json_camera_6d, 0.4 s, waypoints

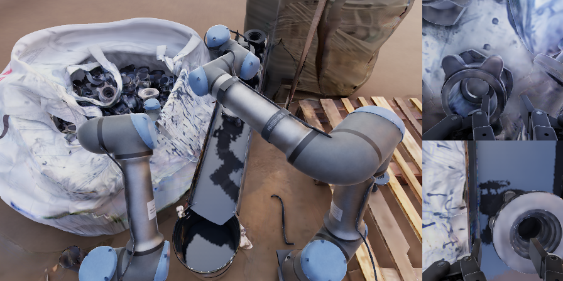R 59 -191 947, 13 44 89, 97 15 -21, 53. L -288 10 1331, 3 63 78, -68 -56 48, 35. Camera 1148, -2 -63 -78
{"right": {"position": [0.059, -0.191, 0.947], "rotation": [0.227, -0.885, 0.407, 0.966, 0.150, -0.211], "gripper": 0.053}, "left": {"position": [-0.288, 0.010, 1.331], "rotation": [-0.733, 0.541, -0.413, -0.680, -0.557, 0.476], "gripper": 0.035}}

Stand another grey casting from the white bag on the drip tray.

{"right": {"position": [0.059, -0.191, 0.947], "rotation": [0.227, -0.885, 0.407, 0.966, 0.151, -0.211], "gripper": 0.054}, "left": {"position": [-0.283, 0.008, 1.333], "rotation": [-0.733, 0.539, -0.415, -0.680, -0.561, 0.472], "gripper": 0.036}}
